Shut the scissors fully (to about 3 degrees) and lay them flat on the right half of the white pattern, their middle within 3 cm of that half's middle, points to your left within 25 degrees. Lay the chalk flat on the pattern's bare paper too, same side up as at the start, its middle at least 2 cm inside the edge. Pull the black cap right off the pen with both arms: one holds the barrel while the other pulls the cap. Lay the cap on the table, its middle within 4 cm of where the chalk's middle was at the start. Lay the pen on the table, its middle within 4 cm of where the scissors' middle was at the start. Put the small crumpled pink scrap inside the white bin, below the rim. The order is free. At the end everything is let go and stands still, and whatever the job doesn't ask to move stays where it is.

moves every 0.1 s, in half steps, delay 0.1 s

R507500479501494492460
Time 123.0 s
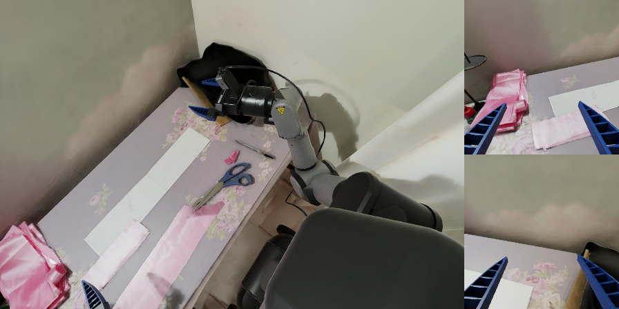C567 R473647363409523533534500594103e569670300 L403651222439525575578502562102e492677155

R512502457504488482460
R516500449506484478471
R518502448506484478490e556468545
R516504449506484478500e564462549
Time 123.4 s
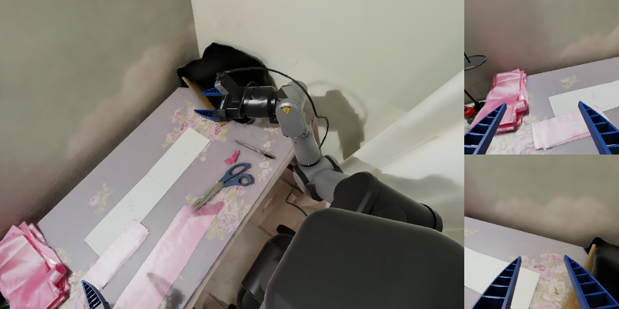C567 R476648354410535524524495597061e573667304 L403651222439525575578502562102e492677155

R519512450508484474500
R519514450508484474500
R515510448507484477500e538454542
R514512449506484478500e543446545
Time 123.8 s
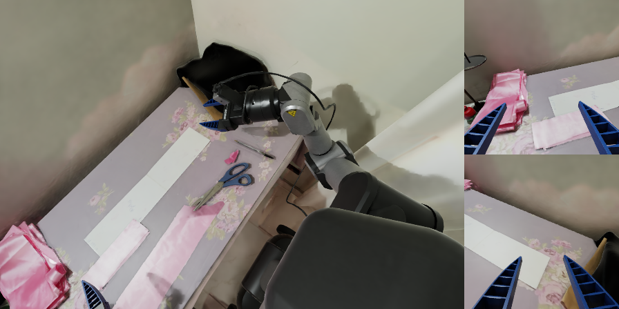C567 R479650343415550516511488599061e580659313 L403651222439525575578502562102e492677155

R519520452508482474500
R519524452508482474500
R516520452507482477500e518446536
R514524453504484476500e522438538
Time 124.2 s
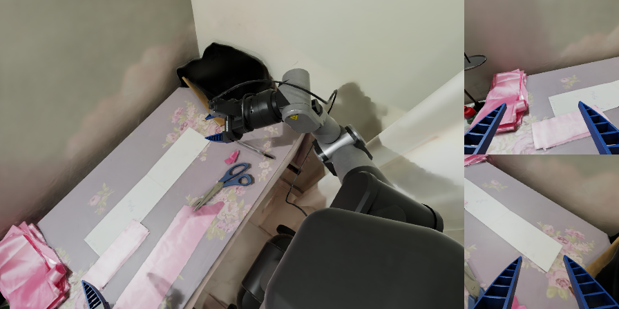C567 R483655332423564507496484599061e584650320 L403651222439525575578502562102e492677155

R518528458506484475500
R516530455506482475500
R514530456506482475500e498444530
R512532457506482475500e498438530
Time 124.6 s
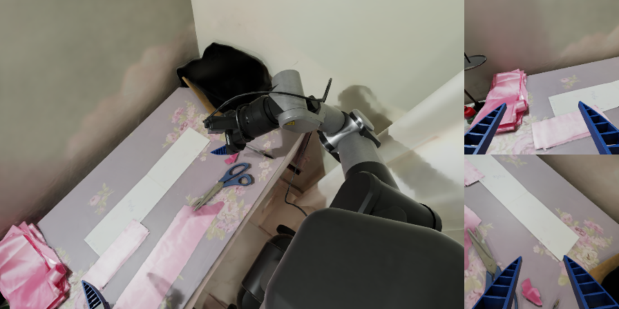C567 R486661323435576501481483597061e585640326 L403651222439525575578502562102e492677155

R515536463507484477500
R513538462506484478500
R513538462504484476500e476458518
R515538463504484476500e474454518
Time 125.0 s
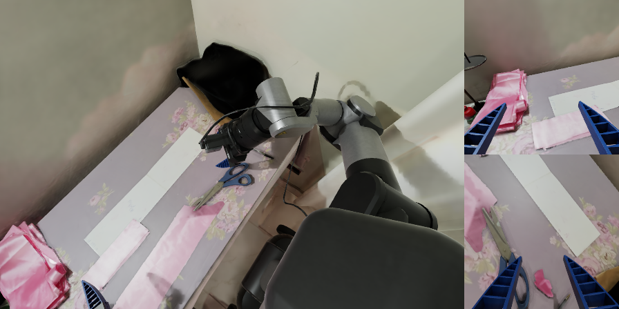C567 R489669314450586497467484593061e581632330 L403651222439525575578502562102e492677155

R514538469506484478500
R511540466506484478500
R510542464506484478500e457466510
R507524479503490488500e477464510
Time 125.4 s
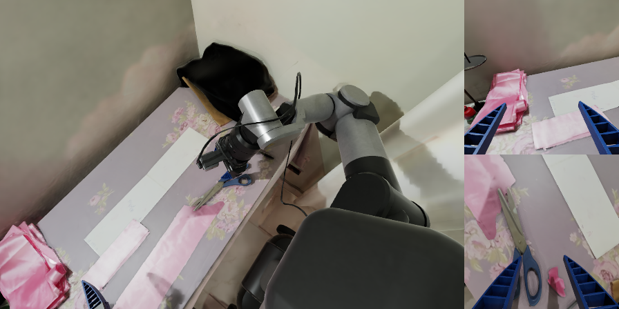C567 R492677307465593495454487588061e575626333 L403651222439525575578502562102e492677155

R505518486504492489500
R508524484505492486500
R504524476502490486500e468486502
R503514488501494492500e482474504
